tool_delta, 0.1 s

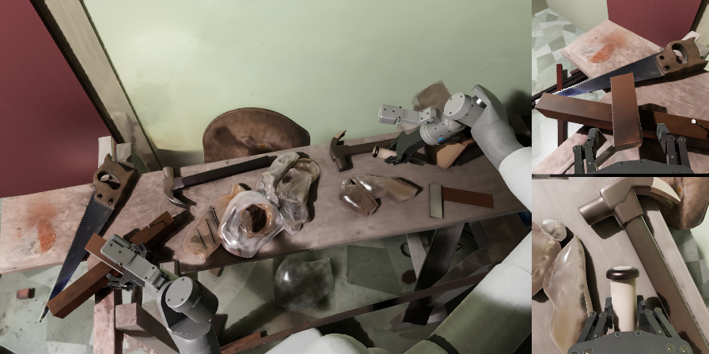R 341 940 568, -41 91 10, 22 -1 97, 26. L -314 861 245, -72 54 44, 52 0 85, 71. Camera 989, 0 88 47, 100 0 0

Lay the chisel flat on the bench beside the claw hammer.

R488499515501499501474 L500500500500500500501
